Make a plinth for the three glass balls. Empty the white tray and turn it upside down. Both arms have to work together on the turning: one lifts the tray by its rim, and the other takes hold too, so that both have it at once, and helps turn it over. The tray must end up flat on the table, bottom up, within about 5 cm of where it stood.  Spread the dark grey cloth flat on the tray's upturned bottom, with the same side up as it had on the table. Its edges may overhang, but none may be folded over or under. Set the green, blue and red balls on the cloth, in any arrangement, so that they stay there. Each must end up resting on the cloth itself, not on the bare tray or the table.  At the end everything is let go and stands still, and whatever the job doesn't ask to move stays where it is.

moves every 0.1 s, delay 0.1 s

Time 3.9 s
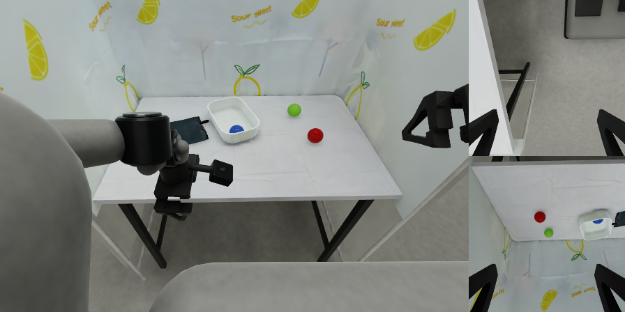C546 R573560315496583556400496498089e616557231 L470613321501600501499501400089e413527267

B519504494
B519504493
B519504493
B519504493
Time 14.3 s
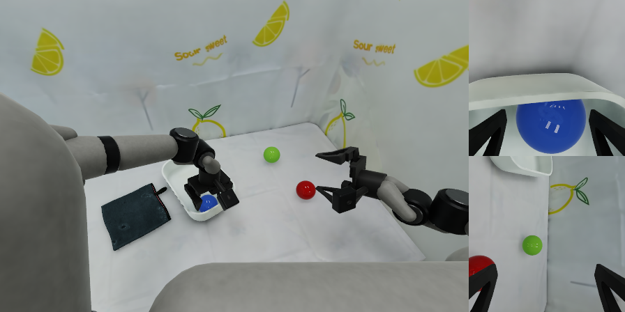C546 R552609342430537561488410541089e619567237 L481647343490598484420483442074e434549293

L499507497500500500460
L500500499501500500460
L500498500501500500460
L501499499500501500460
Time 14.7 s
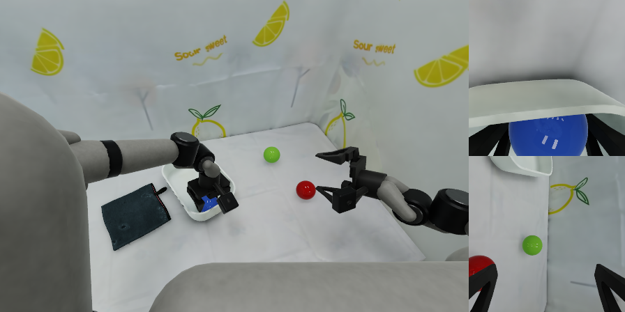C546 R552609342430537561488410541089e619567237 L481650342490598484420483442060e435550293

L500499499500500500460
hold
hold
hold
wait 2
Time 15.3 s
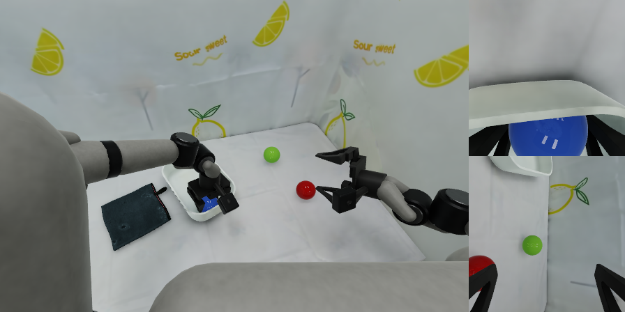C546 R552609342430537561488410541089e619567237 L481650341490598484420483443060e434550293

hold
R499500500497501503500 L498488503
R497500499494502507500 L497477504
R495500498490504512500 L495458508
R494501498488505515500 L494443514
R493501498486505517500 L486445499500499499490
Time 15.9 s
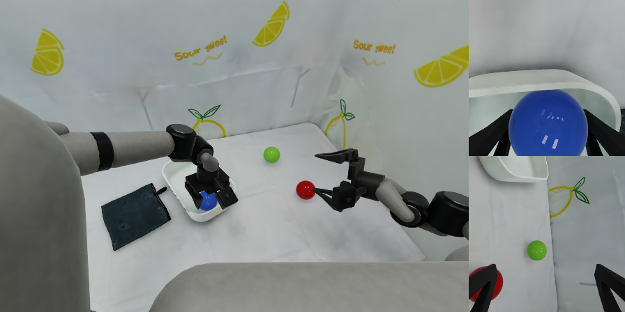C546 R550610341428535560500413550089e619567237 L480641341490598483420482443060e431544291

R493500498486506518500 L479455480499499498490
R493499499486506519500 L472481457496498498490
R492500498486506519500 L469501445494497497490
R492499498486505518500 L471507442494496496490
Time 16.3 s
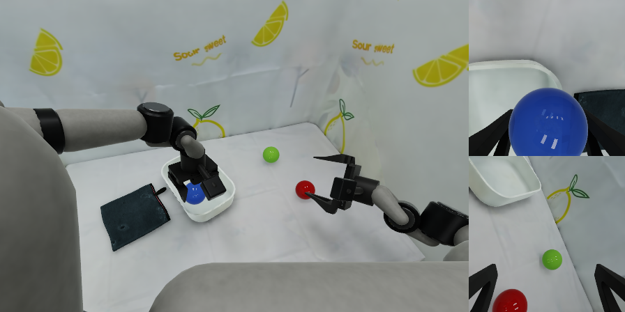C546 R552613343424528559525428565089e622572240 L477628335493598481420483442060e428533285

R491498498486505518500 L472506442494496496490
R491499498486505519500 L474507443495496495490
R491499497486506519500 L473508445496497496490
R491499498486506519500 L478521460497498498490
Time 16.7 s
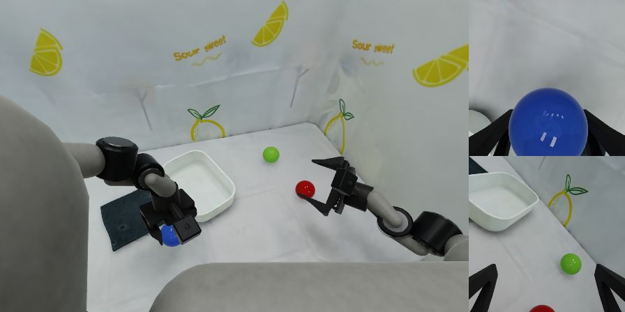C546 R549613342423521561546452575089e620575238 L467632310500596472421483440060e420528272

R490499497486505519500 L486534473497498498490
R488498496486505520500 L496536488
R490497497486505520500 L499530496
R489498496486505520500 L502522499
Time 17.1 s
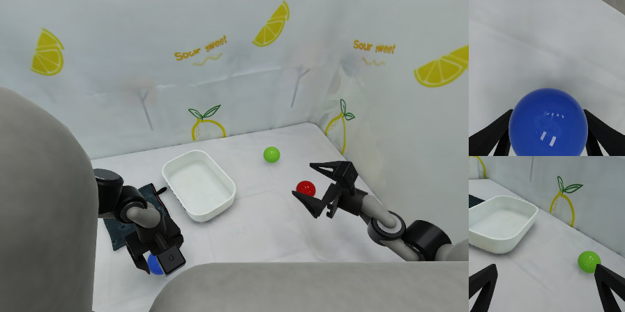C546 R542612339424514564561481577089e613577233 L457642297503595469422482439060e414529266

R490499496486505519500 L502517502
R489499495486505520500e495505496 L500512503
R490499496486505520500e496504497 L499509504
R491498497486506519500 L499504505501500500517
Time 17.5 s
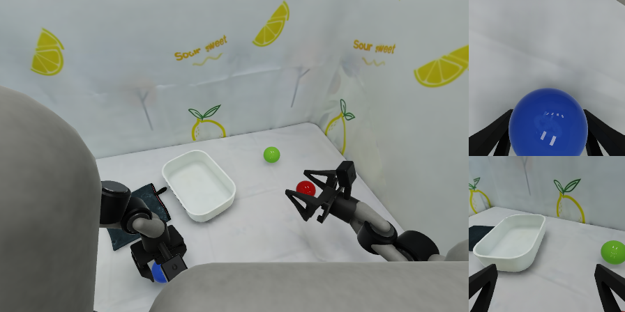C546 R537614337426508567567515573089e610580231 L458649295503595468422482440060e415533269

R493497499486507519500 L499502505501500500517
R491497498486506520500 L500500505501500500515
R491499497486506520500 L499500504
R492499497487506518500 L499500503
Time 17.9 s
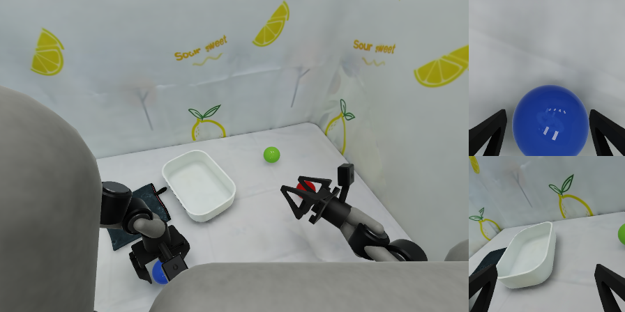C546 R535614337430503571565545562089e608582229 L458650296503595468422483440074e415534269

R493499498488506516500e496503498 L499500503
R495498499492504512500e500499502 L499500503
R497496500495502508500 L499500502
R501494503499502503500
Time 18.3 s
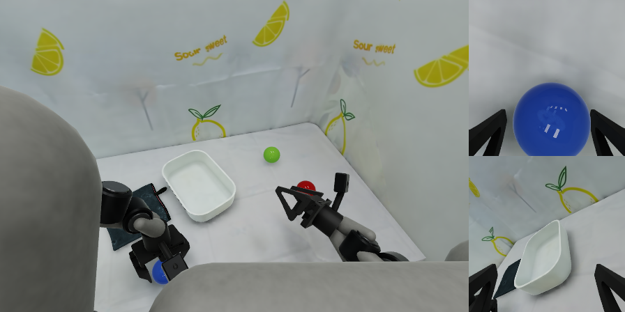C546 R531616334434502575557566549089e606584228 L458650297503595468422483440074e415534270

R501496502
R500495501
R500495501
R500495501
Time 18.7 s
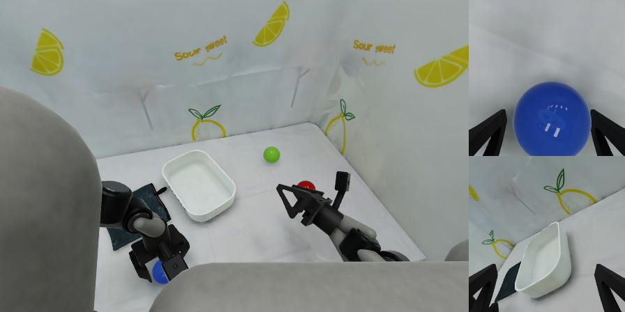C546 R532615335435502576557567547089e606584228 L457650297503595469422483440074e415534270

R501497501
R501498501
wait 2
L500488501
L500477502
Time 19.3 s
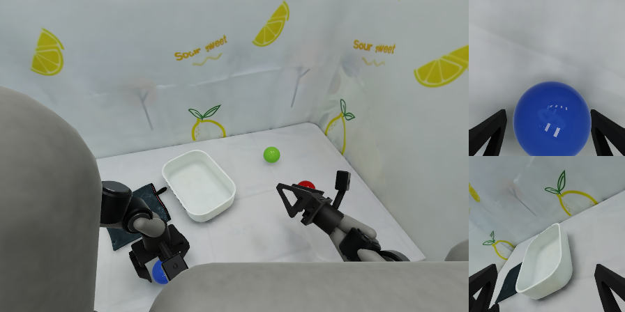C546 R532614335435501576557567548089e606584228 L457650297503595469422483440074e415533269

L501458506
L501446509500500501500
L510455527504500503496
L518469545507501504500
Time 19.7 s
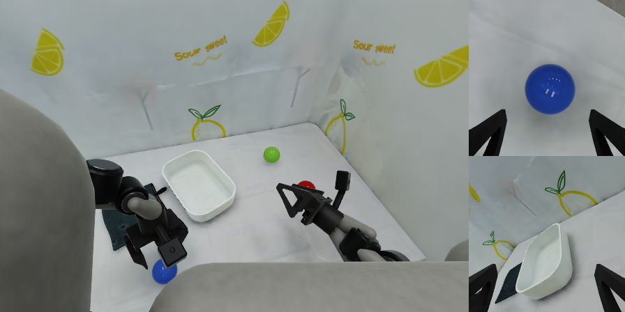C546 R532614335435501576557567548089e606584228 L458637300502595469422483440074e414526266

L529485554508502504491
L533495552507503504494
L530500553507502505492
L531499554507503505495
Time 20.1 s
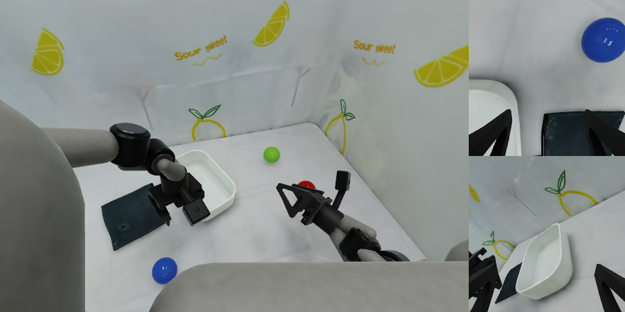C546 R532614335435501576557567548089e606584228 L468628324495598483422486439064e419528276

L532499553507503505492
L532500553507503505494
L532500553507503505491
L531500553508502505495
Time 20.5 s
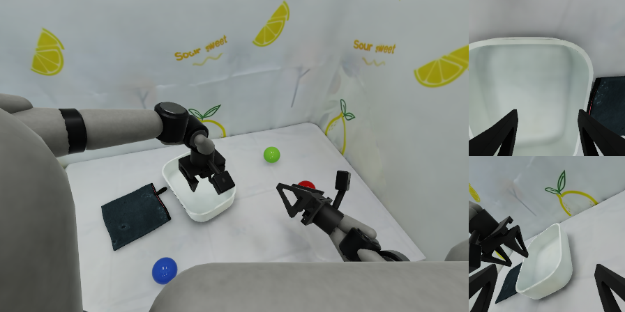C546 R532614335435501576557567548089e606584228 L478628345488599494421487440054e428535289

L530499547507502505493
L528500542506502504500
L521500529503502503500
L514500517501502502500
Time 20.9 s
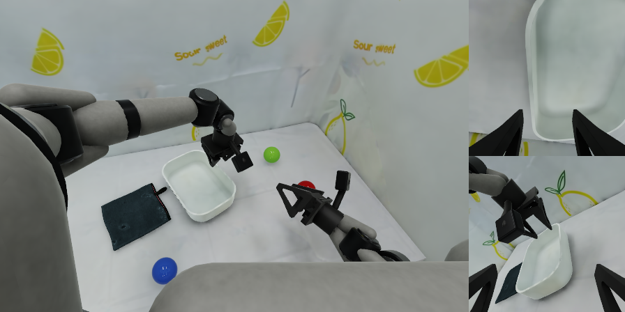C546 R532614335435501576557567548089e606584228 L489627368481598506421489440044e442542300

L507501506
hold
L499501497
L498500498
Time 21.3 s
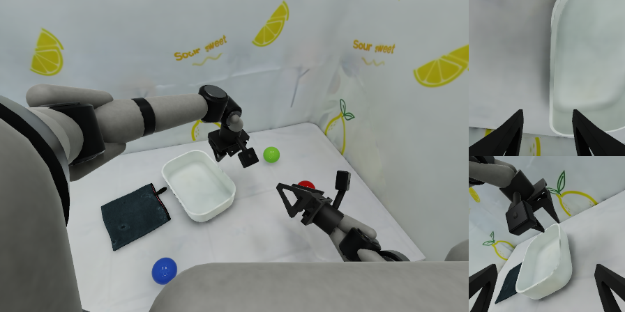C546 R532614335435501576557567548089e606584228 L492627371480598508420489441044e447543302

L498500498
L499500498
hold
hold
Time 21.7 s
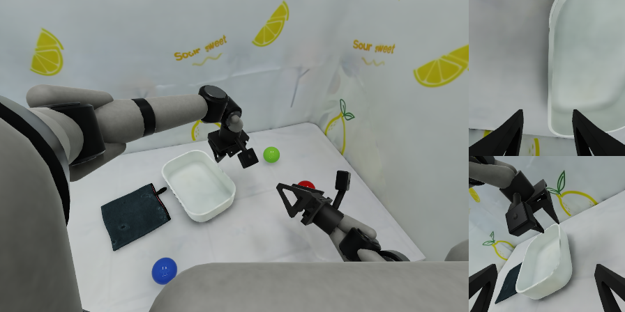C546 R532614335435501576557567548089e606584228 L492628371480598507420488441044e447544302

hold
L499508498
L498517497
L497528497
L496532498501501500500
L498528498
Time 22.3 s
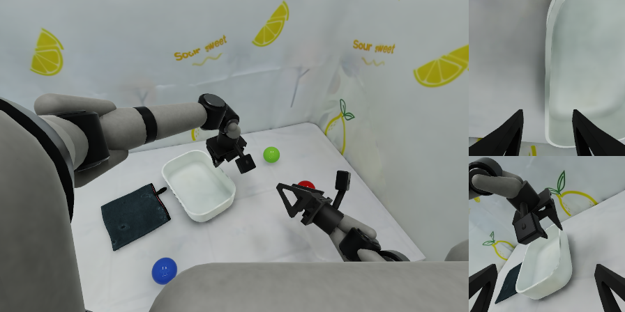C546 R532614335435501576557567548089e606584228 L490634370479598507420488441044e447547302

L499523498
L500516501
L500513502
L501510501
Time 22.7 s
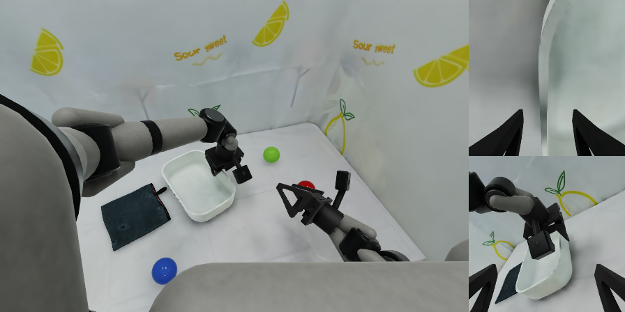C546 R532614335435501576557567548089e606584228 L488643370479597507420487442044e449551302

L501507501
L502502502500500499460
L502500502500500499460
L502499502501500499472
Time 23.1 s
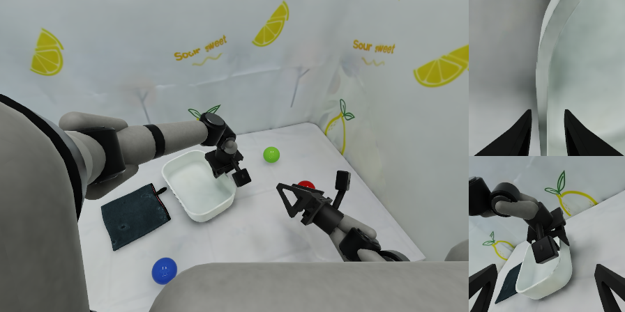C546 R532614335435501576557567548089e606584228 L488646370479597507420487442019e450553302

L502499501501500499492
hold
hold
hold
hold
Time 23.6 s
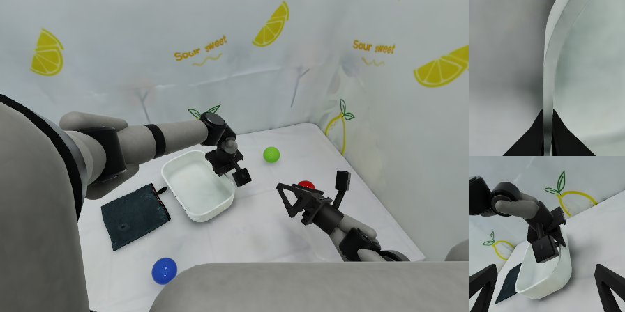C546 R532614335435501576557567548089e606584228 L488646370479598507420487442005e451553302

hold
hold
hold
L502489498
L502479496
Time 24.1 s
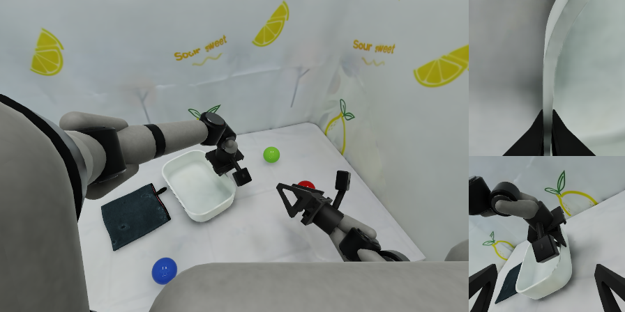C546 R532614335435501576557567548089e606584228 L488646370480598507420488442005e451553302

L505464495502500497496
L505449499505498496496
L510451505509497491496
L514460509511497488496
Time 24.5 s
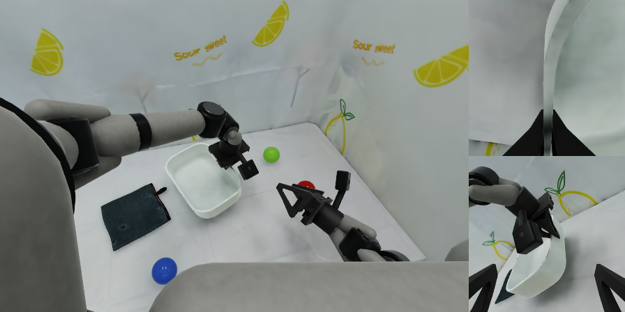C546 R532614335435501576557567548089e606584228 L494635368487598511419496442005e444547300

L517467508512497486496
L517468507511497485496
L518468506512497484496
L516468507512497485496
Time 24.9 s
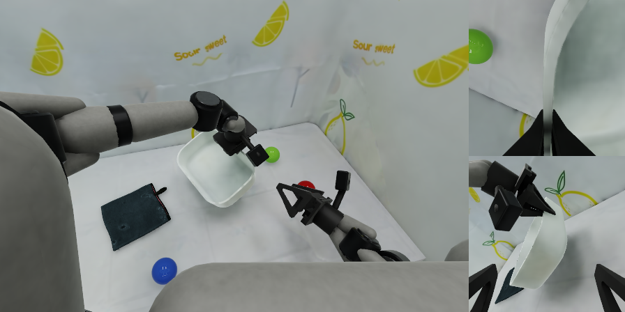C546 R532614335435501576557567548089e606584228 L504618371509595530423526442005e437542296

L516469506512497485496
L516470506512497484496
L514473504510497486496
L512478503509497487496
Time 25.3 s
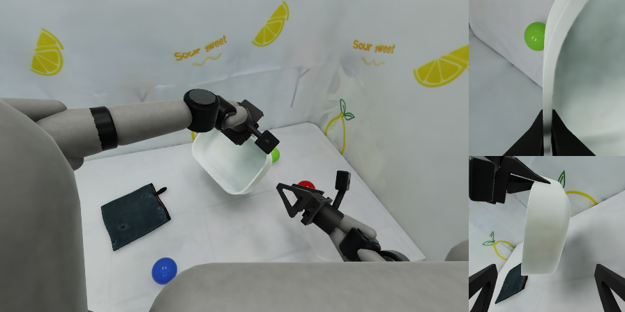C546 R532614335435501576557567548089e606584228 L511606374527584546433551447005e432542293

L508483502507498491496
L505488501504499494496
L500495501
L498496502
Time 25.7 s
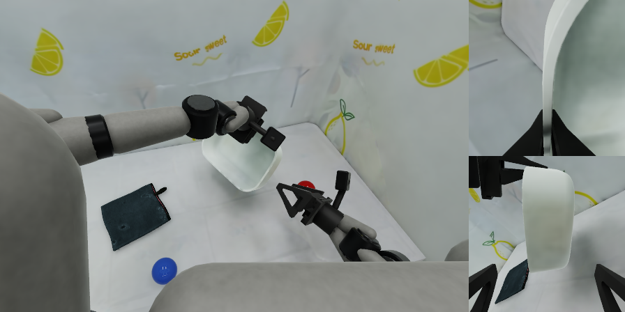C546 R532614335435501576557567548089e606584228 L516601374538575555442565451005e430544291

L498496502
L498496502
L499497502
L499497502
L499498501
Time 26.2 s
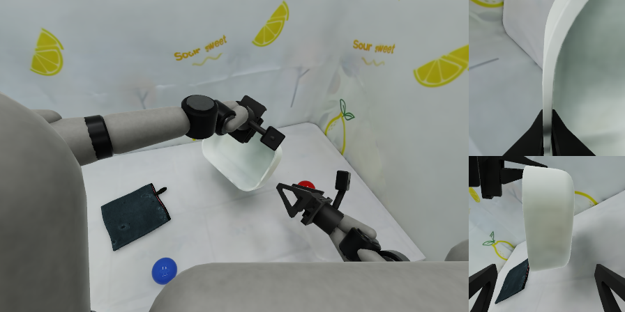C546 R532614335435501576557567548089e606584228 L516600375538574555443566451005e430544291

hold
hold
hold
hold
hold
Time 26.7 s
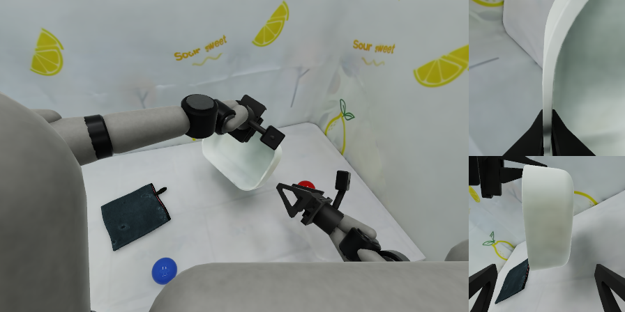C546 R532614335435501576557567548089e606585229 L515600375538574555443566451005e430544291

hold
R494500508
R489501517
R482501528501501500500
R479500534
R479497531
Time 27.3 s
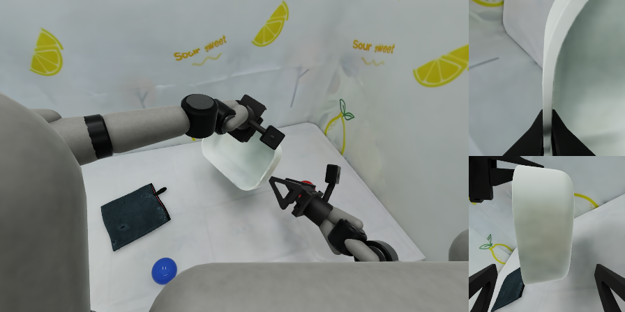C546 R531617345435501576557567547089e606591236 L520602378538574555443566450005e434545294

R484495526
R487498517
R489501512
R491501509
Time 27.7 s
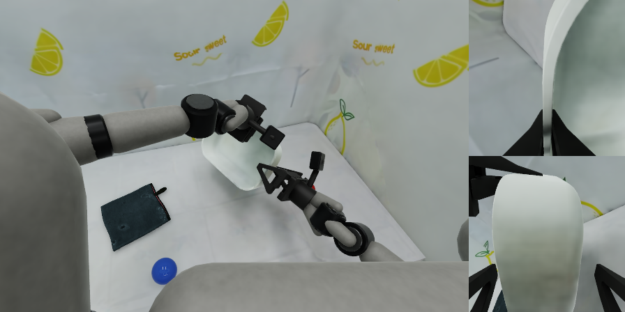C546 R526616354436499577557567548089e600597243 L520602378538574555443566450005e434545294

R493500507
R495501504500500499460
R497502501500500499460
R498503499499500499460
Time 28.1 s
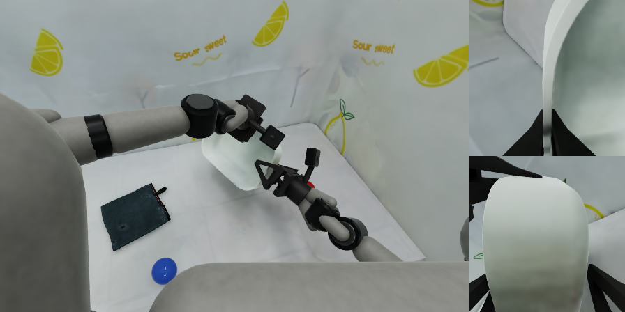C546 R524615357436499577557567548067e598598245 L520602378538574555443566450005e434545294

R499502500499500499460
R499502499499500499460
R499502499499500499460
R499502500
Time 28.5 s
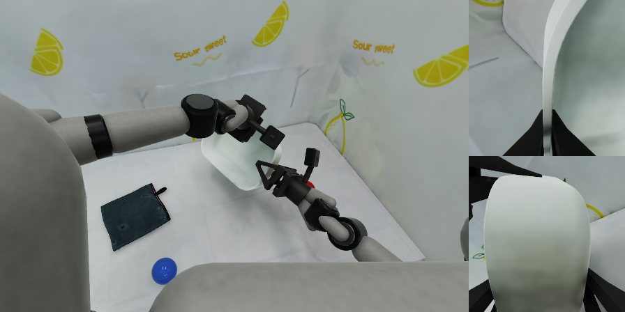C546 R524616357436499577557567548059e597598245 L520602378538574555443566450005e434545294

R499502500
hold
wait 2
R502499500503500497490 L501495498504500497496
R504498500507500494490 L501492497507500495496
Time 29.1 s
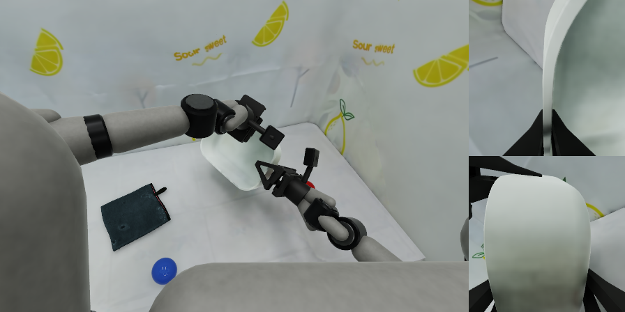C546 R523616356436500577557567548059e597598245 L520602378537575555443565450005e434545294

R507495500512499491490 L502487493512500490496
R509493500515499488490 L502487491514500488496
R510493500515499487490 L503488489515500487496
R511493500515499487490 L502488489516500487496
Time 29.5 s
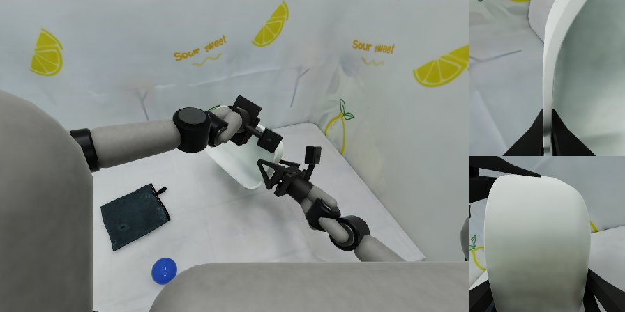C546 R525613357436496577566549557059e599597246 L519597376546558567454580462005e430547289

R511493501516498487490 L501488489516500487496
R511493501516498487490 L501489489516500487496
R511493501516498486490 L502490489516500487496
R511492501515499486490 L502490488516500487496
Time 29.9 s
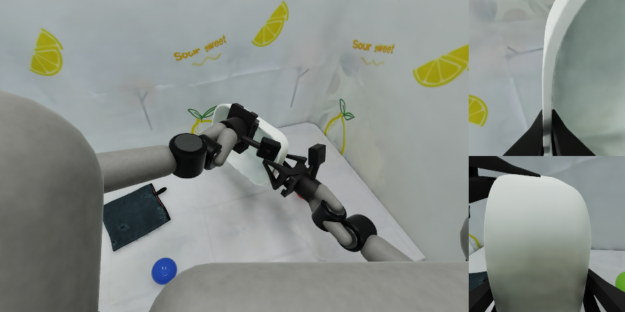C546 R529611358435491575572522565059e600596246 L520592372554533577470594481005e427553284

R510493500515498487490 L501492489515500487496
R510493500514498487490 L502492489515500487496
R508495501510499490490 L501495492511500491496
R507495501508499493490e501499500 L502496495508500494496e503524490
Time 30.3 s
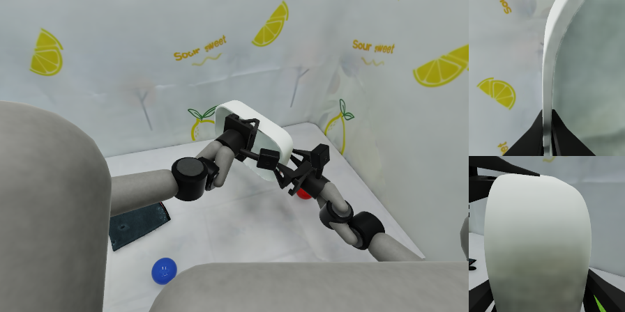C546 R532608358432489573573499568059e602595247 L520589369557509582485599499005e427559281

R504496500505499497490 L502497498504500497532e501518492
R502499500 L501499498502500498532
L501501498500500500525
R498494499 L501502499500500500506
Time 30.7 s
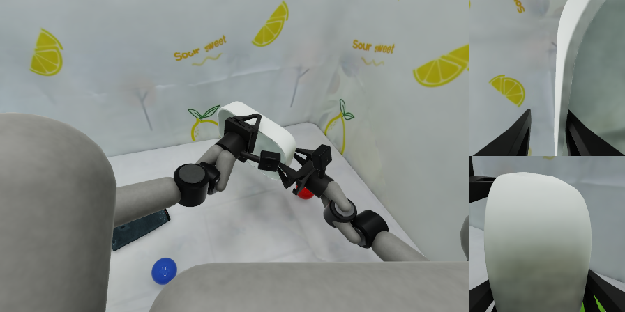C546 R535609359432490573573490567058e603595247 L520587368557500582491599506030e428565279

R498493499 L501502499
R498493499 L501502498
R498493499 L500502499
R499494499 L494501489
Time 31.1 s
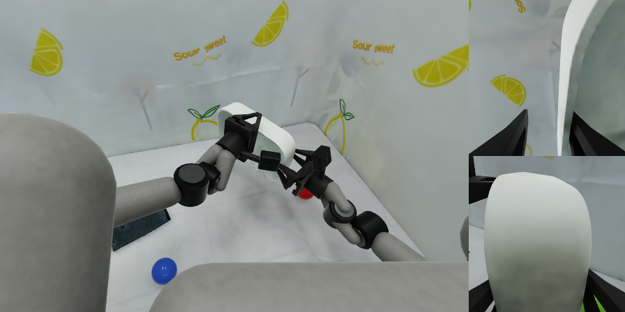C546 R535610359432490572573490568058e602595247 L520587368557500582491599506035e427565278

R499495499 L487501480
R500497500 L471505474496502505500
L459511473491502510500e470460470
R496501499502500496490 L454513485486503515500e473449474
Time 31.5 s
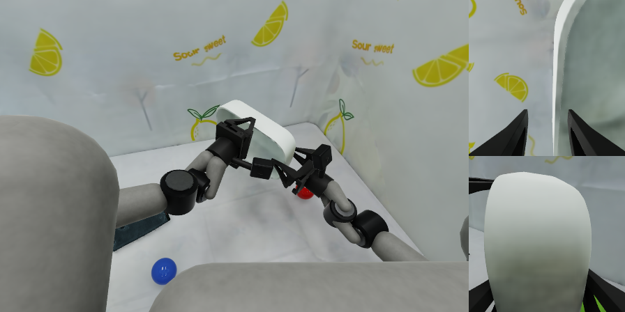C546 R534608359431488572573490568058e602595247 L514587360559503581488599504035e422558274

R492502497504501492490 L455513497483504518500
R485504495507502487490 L455512501483504519500
R479505494509503484490 L454507503485504519500
R475505493511503482490 L455513501483505518500
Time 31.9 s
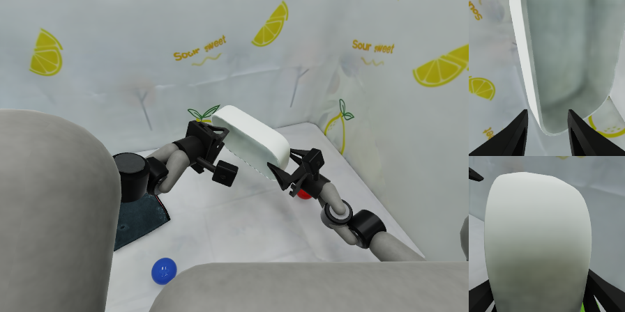C546 R530610357430493571570473566058e602595247 L498592357560535572465592484035e415539266

R477502495512503481490 L452517502483504519500
R477502495512503481490 L453519501484503519500
R477501496513504481490e489506500 L456520499484504518500
R475503495513503482490e486508499 L457524497483504518500
